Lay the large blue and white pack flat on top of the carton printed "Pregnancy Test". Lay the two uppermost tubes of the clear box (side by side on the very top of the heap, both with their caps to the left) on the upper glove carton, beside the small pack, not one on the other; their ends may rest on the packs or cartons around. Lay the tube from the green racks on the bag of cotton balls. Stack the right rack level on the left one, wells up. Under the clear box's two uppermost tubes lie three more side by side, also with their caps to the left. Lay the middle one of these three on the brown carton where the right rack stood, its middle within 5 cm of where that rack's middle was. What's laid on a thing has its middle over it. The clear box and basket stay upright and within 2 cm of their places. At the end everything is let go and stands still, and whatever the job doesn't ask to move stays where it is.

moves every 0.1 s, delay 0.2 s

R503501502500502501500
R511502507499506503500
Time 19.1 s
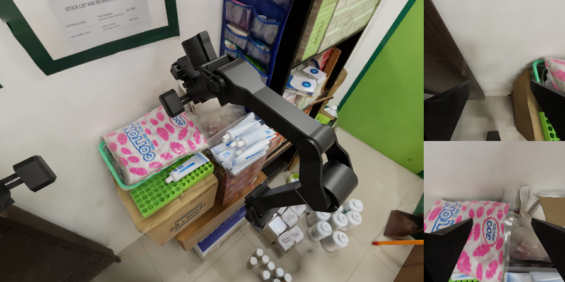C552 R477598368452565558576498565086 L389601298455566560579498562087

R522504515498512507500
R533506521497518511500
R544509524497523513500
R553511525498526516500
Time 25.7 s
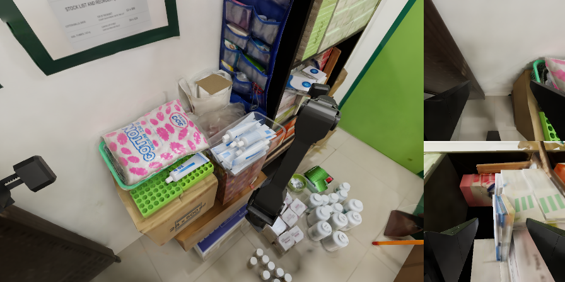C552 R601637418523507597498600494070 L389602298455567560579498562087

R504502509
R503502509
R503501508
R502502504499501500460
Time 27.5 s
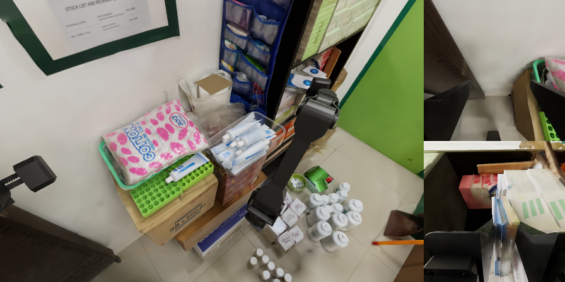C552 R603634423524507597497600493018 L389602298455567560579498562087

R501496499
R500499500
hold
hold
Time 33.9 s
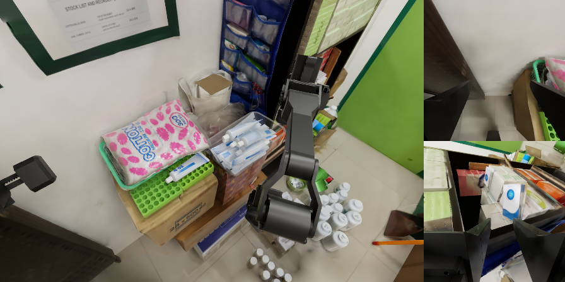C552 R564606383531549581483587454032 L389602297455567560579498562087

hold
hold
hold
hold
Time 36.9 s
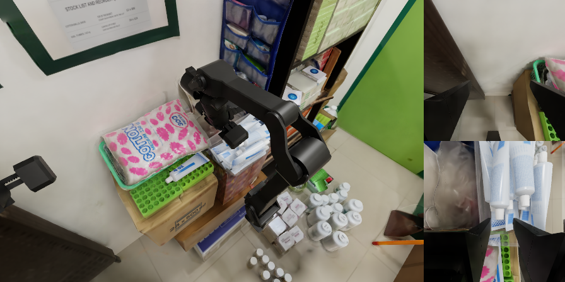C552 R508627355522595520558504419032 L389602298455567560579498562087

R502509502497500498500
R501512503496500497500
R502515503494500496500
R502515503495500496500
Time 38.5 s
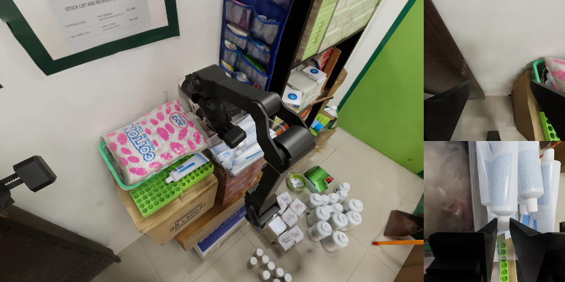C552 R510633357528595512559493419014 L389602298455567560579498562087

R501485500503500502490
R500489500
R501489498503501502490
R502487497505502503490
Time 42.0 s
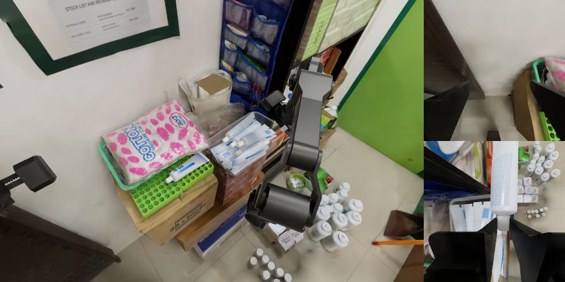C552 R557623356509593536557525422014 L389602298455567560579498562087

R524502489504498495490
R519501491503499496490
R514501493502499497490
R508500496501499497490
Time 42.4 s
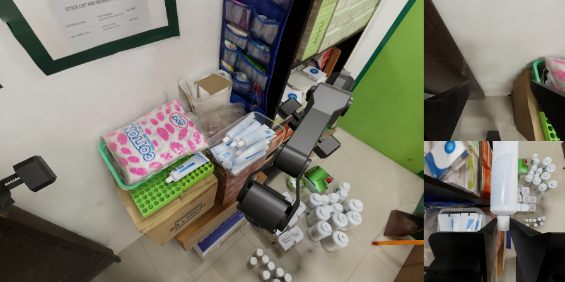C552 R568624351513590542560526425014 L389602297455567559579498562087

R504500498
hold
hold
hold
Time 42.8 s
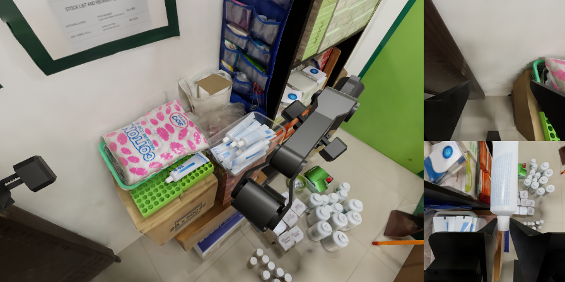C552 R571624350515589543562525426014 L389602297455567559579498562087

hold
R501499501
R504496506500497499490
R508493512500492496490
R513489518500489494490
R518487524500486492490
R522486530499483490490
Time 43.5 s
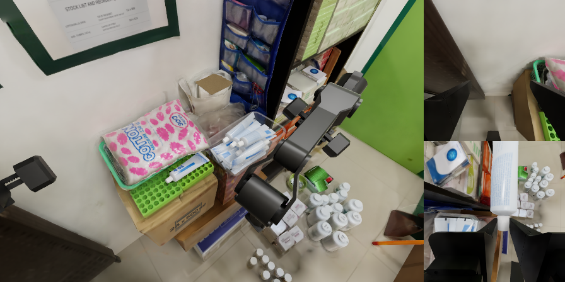C552 R573622353516588544567523430014 L389602297455567559579498562087

R525485535499481488490
R528485539499479487490
R531487543499477485490
R533490547499476484490
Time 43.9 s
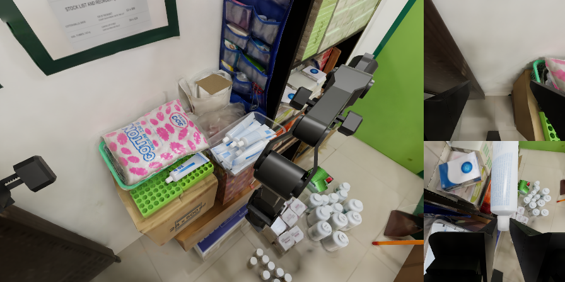C552 R582617365517587547584512448014 L389602297455567559579498562087

R533494550499476483490
R533498551499475483490
R533501551499475482490
R532506551499475482490
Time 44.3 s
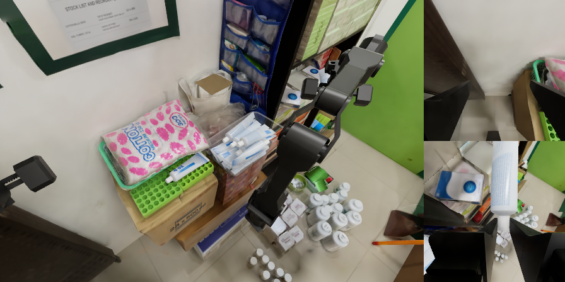C552 R595615384518584552597492479014 L389602298455567560579498562087

R530510550499476482490
R528513548499477482490
R525515545499478482490
R523517541499480483490
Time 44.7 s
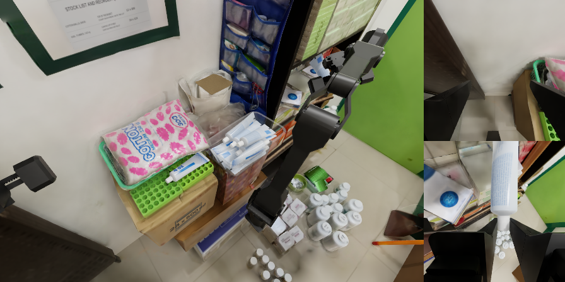C552 R608619404519580557594469513014 L389602298455567560579498562087

R519518537499482485490
R516517532499484486490
R512517527499486488490
R509514522499489490490
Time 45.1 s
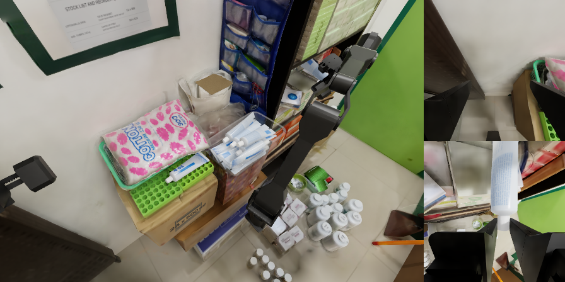C552 R617626419519577561578450538014 L389602298455567560579498562087

R507511515499492493490
R504506508500496496490
R501503504
hold
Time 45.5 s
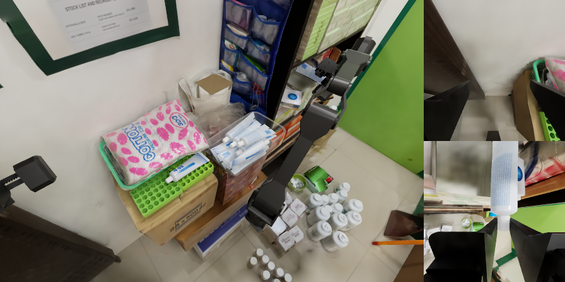C552 R620632427519575563566442549014 L389602298455567560579498562087

hold
hold
hold
hold
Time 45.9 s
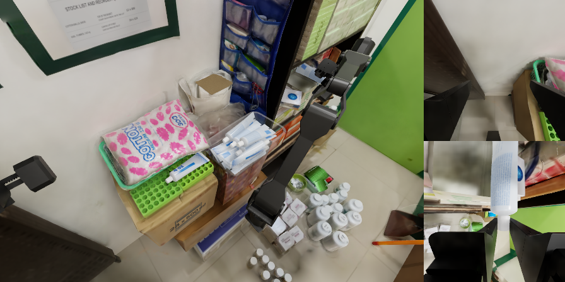C552 R621632428520575563565442549014 L389602298455567560579498562087

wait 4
R500504502
R500511504
R498515507
R499515507
R499515506
R500509503500500500517
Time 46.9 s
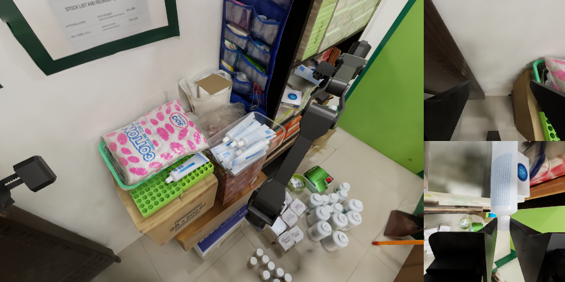C552 R620636429520575563565442549014 L389602298455567560579498562087

R499505501500500500517
R498502500499499500516
R499503500
hold
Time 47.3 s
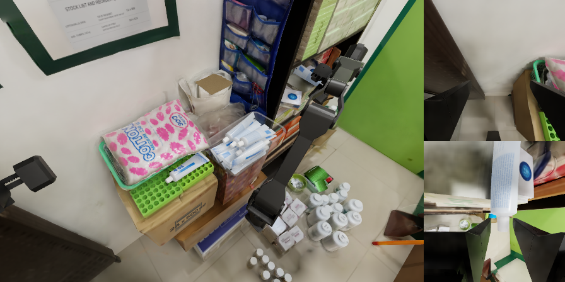C552 R620639431520575564565441549032 L389602298455567560579498562087

hold
hold
hold
R501496496
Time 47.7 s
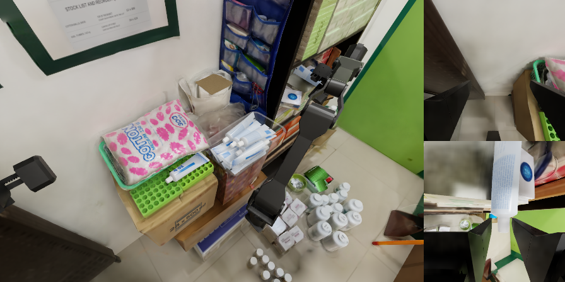C552 R620639431519575563565442549029 L389602298455567560579498562087

R500491493
R501488490
R501489490
R500489490
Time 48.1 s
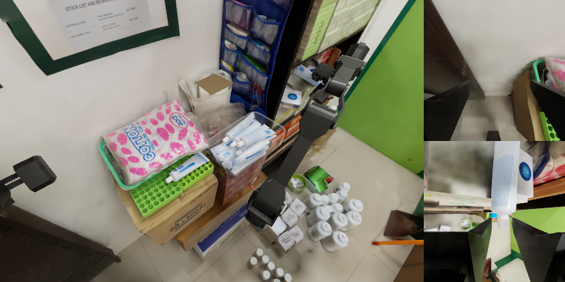C552 R620637429519575563565442549029 L389602298455567560579498562087

R501488489
R500488490
R501489489
R500494494
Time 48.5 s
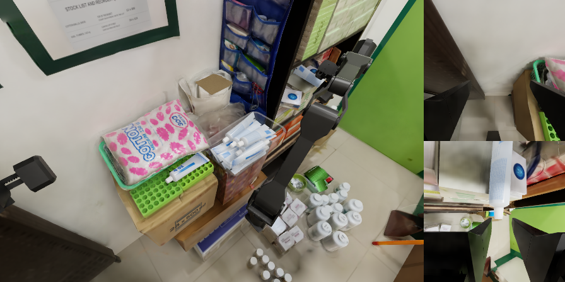C552 R620632425519575563565442549029 L389602298455567560579498562087

R500497498
hold
hold
hold
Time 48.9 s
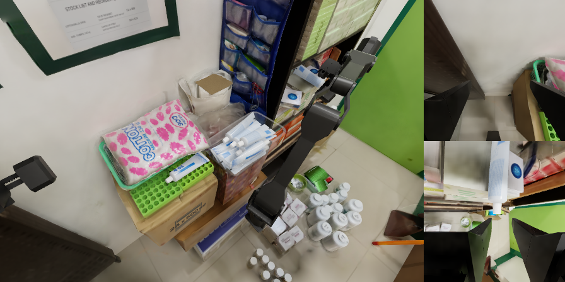C552 R621630423519575563565442549029 L389602298455567560579498562087

R499499498500501501500
R495499496500503504500
R490499490499505508500
R485499485498508513500
R479499480497511516500
R475499475496513519500
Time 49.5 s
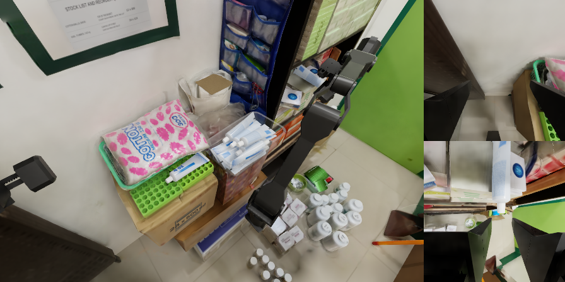C552 R618629420517577562571447547029 L389602298455567560579498562087

R471498471495515521500
R467498468493517523500
R464497465493519524500
R462497462492520524500
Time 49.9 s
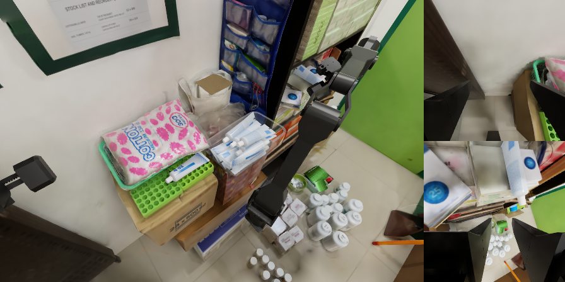C552 R607628410507584554590471533029 L389602298455567560579498562087

R460496460491522524500
R460496459489522524500
R460497459489522523500
R461497460488522521500
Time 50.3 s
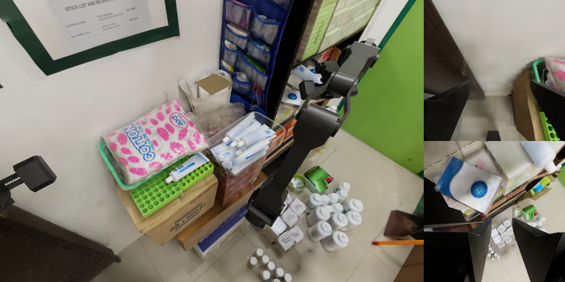C552 R592625395494590543600504506029 L389602298455567560579498562087

R463497461488521519500
R465498463488520517500
R469498467490518515500
R473498472490516513500
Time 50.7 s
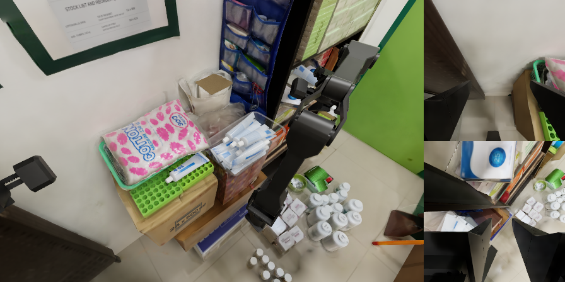C552 R577623379480593532592529474029 L389602298455567560579498562087

R478498477492513510500
R484499483493510507500
R490499490496506504500
R497499496499502502500
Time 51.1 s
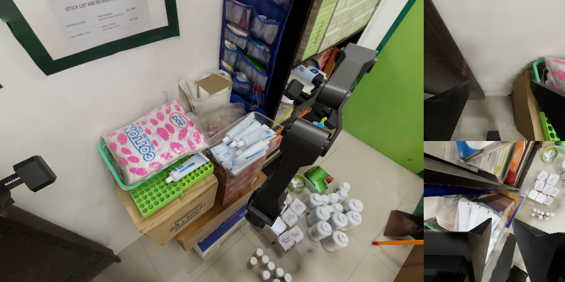C552 R567622368472593526579537451029 L389602298455567560579498562087

hold
hold
hold
hold
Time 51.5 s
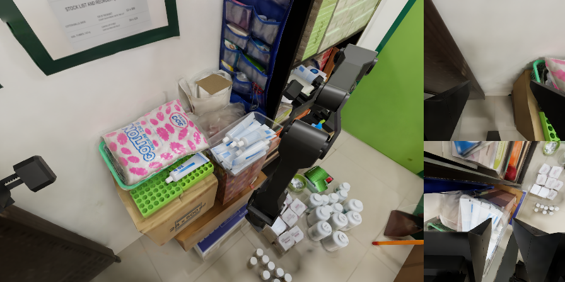C552 R566622367470592525576539448029 L389602298455567560579498562087

hold
R499500500
R494501500498501499500
R488502500495501499500
R482503500494502498500
R478503499493503498500
R473504498491504497500
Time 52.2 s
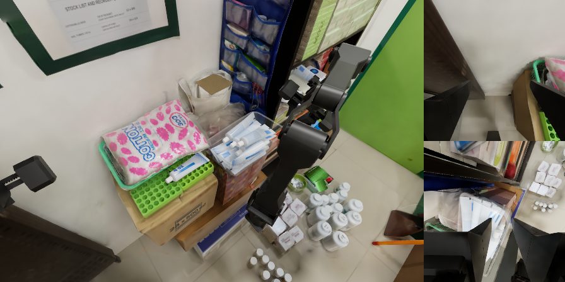C552 R562622367471593521576536446029 L389602298455567560579498562087

R471505496490504495500
R469505494491504494500
R468505492492505493500
R468505490493506491500
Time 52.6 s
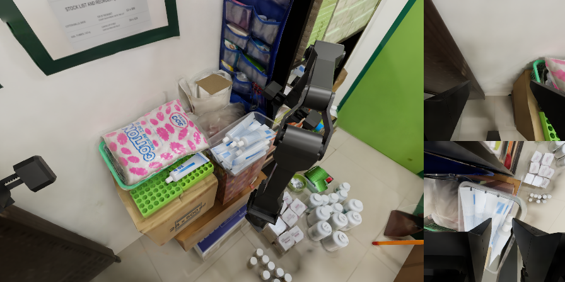C552 R551624366478597511576524439029 L389602298455567560579498562087

R469504488493507489500
R470503488495507489500
R472503487498507489500
R474503486500506489500
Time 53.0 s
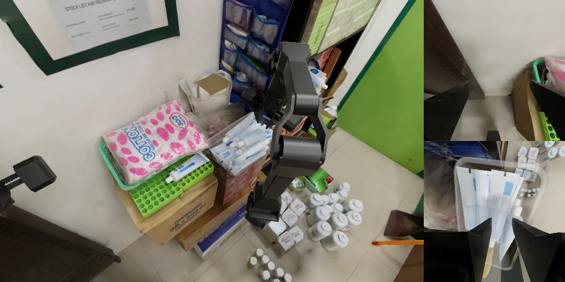C552 R538625362491600502573508432029 L389602298455567560579498562087

R477502486502506489500
R479501486504506489500
R482500487506506490500
R484500488507506492500
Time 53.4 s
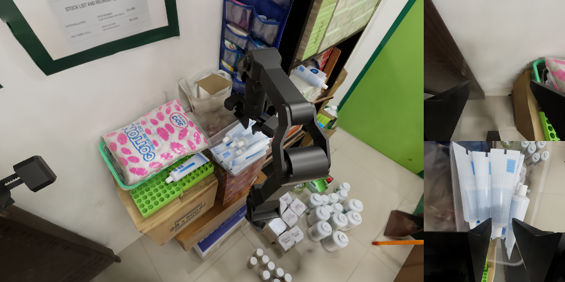C552 R528626356508600503567497426029 L389602298455567560579498562087

R486500490507505493500
R489499491507504494500
R491499492507503496500
R493499494507503497500
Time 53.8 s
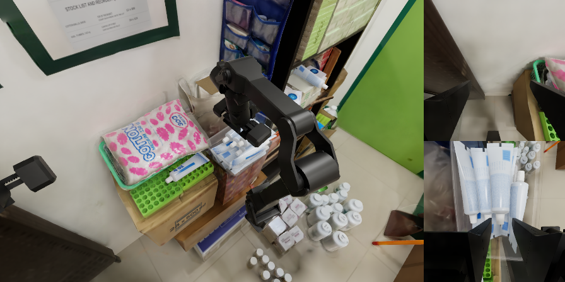C552 R522626352520597512562497421029 L389602298455567560579498562087

R495499496505502498500
R497499498503501499500
hold
hold
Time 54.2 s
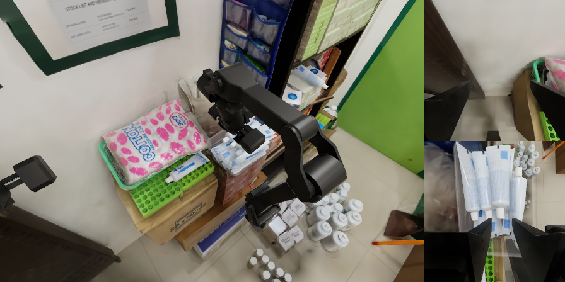C552 R519625350525595519559500419029 L389602298455567560579498562087

hold
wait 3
R501506501
R503511502
R504514503499499499500
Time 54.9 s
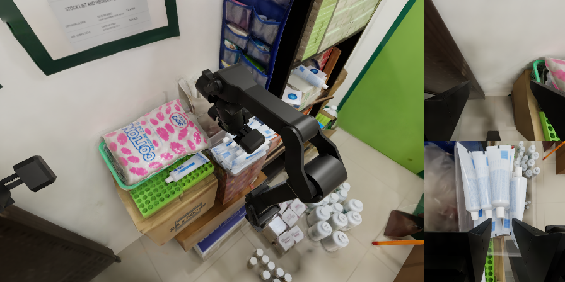C552 R519626349525595519559501419029 L389602298455567560579498562087

R503514503
R503515503
R503515503499500499500
R504514503
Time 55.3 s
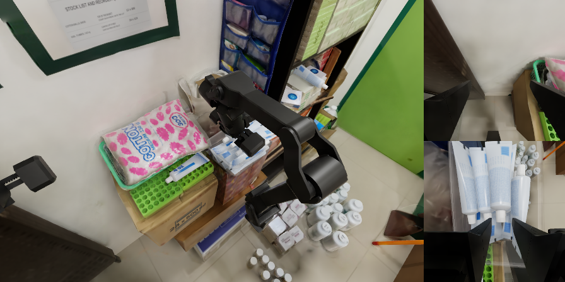C552 R520631350525595519560500420029 L389602298455567560579498562087

R503514502499499499500
R502510501
R501504501499500500471
R500501500499500500471
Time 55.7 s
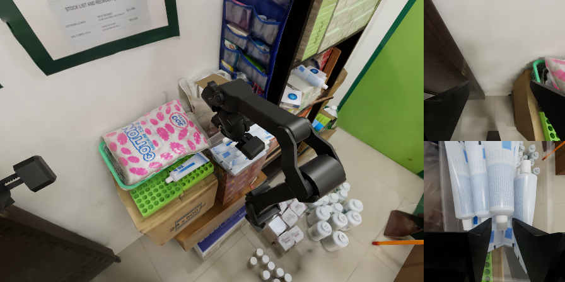C552 R522637351526595518560498420029 L389602298455567560579498562087

R499500500500499500485
R500501500500499499487
R500500500500500500487
R500500500500500500487
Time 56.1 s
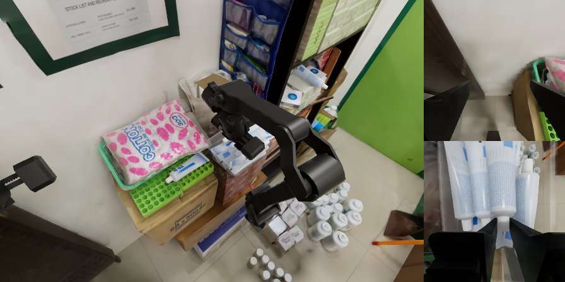C552 R522637352526595517560498420014 L389602298455567560579498562087

R500494500501500501490
R501489498502500501490
R501485499503501502490
R501484499503501502490
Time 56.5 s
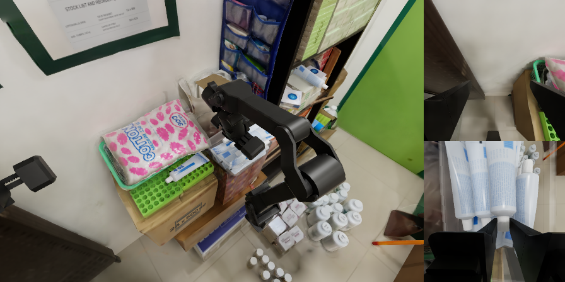C552 R522636351526595518560499420014 L389602298455567560579498562087

R500484500503501502490
R500485499502501502490
R500485499503501502490
R501487499
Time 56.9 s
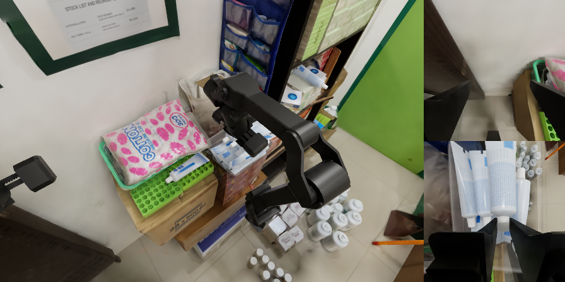C552 R522630351524595521560503420014 L389602298455567560579498562087

R502487498503501502490
R503486498504501502490
R503485497505502503490
R503486497504502503490
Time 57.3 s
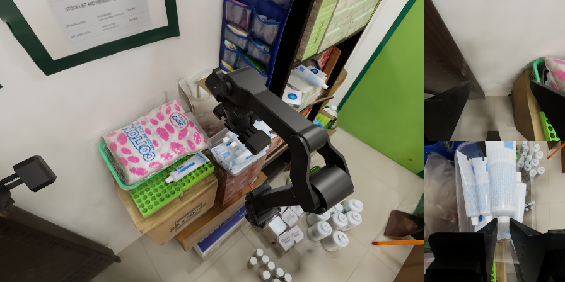C552 R523625350522595524558507419014 L389602298455567560579498562087

R503486497504502503490
R503485497504502503490
R503485496505502503490
R502490498503502502490
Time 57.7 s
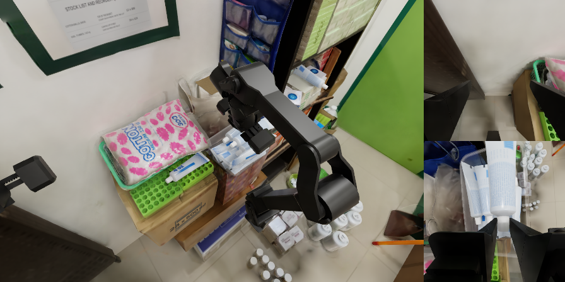C552 R524619349519594528556514418014 L389602298455567560579498562087

R501496499
hold
hold
hold
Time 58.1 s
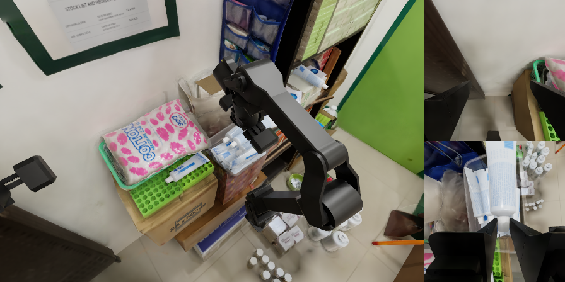C552 R525616348517594531554518418014 L389602298455567560579498562087

hold
R500500502
R503501505
R507503509499499500490
R511504514498499500490
R516505517497498500490
R521504521497498500490
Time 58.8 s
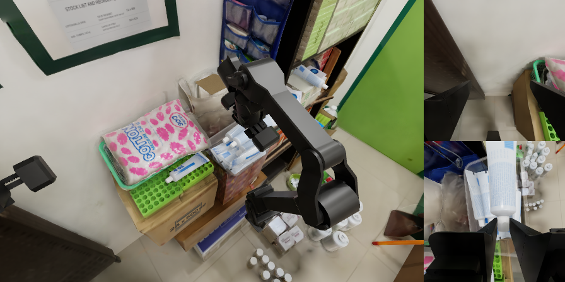C552 R527617351516594530554517418014 L389602298455567560579498562087

R526506523497497500490
R532506524498497500490
R538507522499497500490
R543507520500497500490
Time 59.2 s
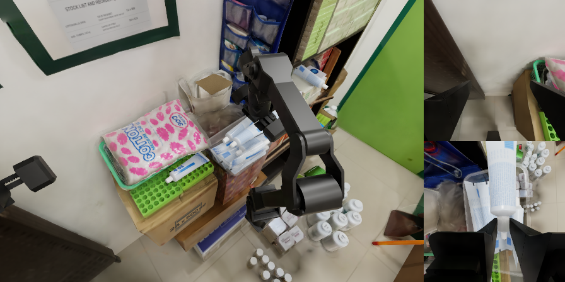C552 R536619359515595526556514418014 L389602298455567560579498562087

R547507517501496499490
R551506514502496499490
R552506510502496498490
R552506505502497498490
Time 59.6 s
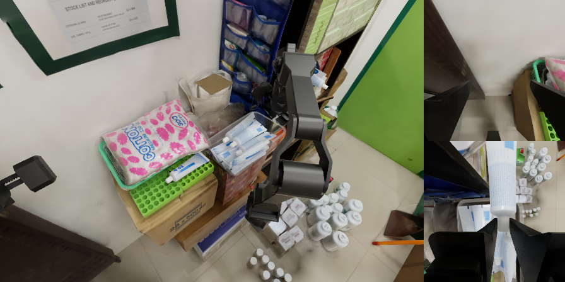C552 R553622366513595527560514421014 L389602298455567560579498562087

R548506501502497497490
R543505497501498497490
R535504496501498497490
R527502496501498498490
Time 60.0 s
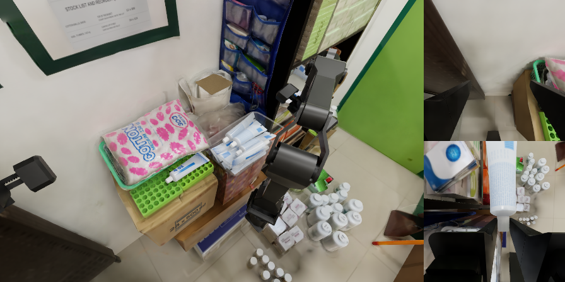C552 R573625367514594530563514424014 L389602298455567560579498562087

R516501498
R506501499
hold
hold
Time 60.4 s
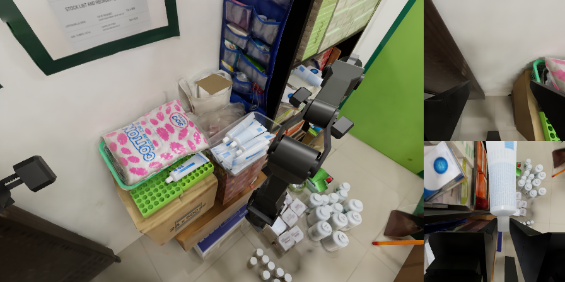C552 R582626366516594531565514425014 L389602298455567560579498562087

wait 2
R501499502501499499490
R503499505501497499490
R504498509500493498490
R507496512499490497490
R509495517499487496490
